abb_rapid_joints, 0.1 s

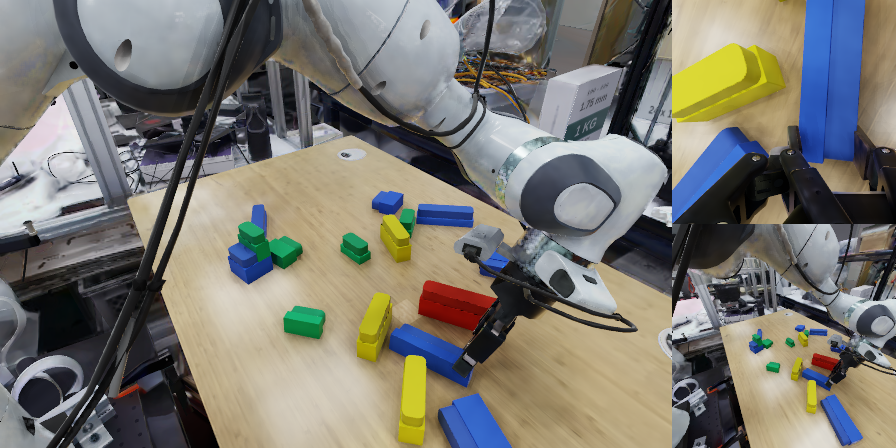R joints -9 51 -11 -78 9 99 45, 561 -180 31, -48 15 -87, 83 40 -39, 39. Camera 220 -395 524, 43 71 -56, 83 -55 -5
MoveAbsJ [-9.4,51.4,-11.1,-78.2,8.9,99.2,45.1], vmax, fine, tool0;
g_MoveTo 38.8;

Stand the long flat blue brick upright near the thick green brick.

g_MoveTo 0.0;
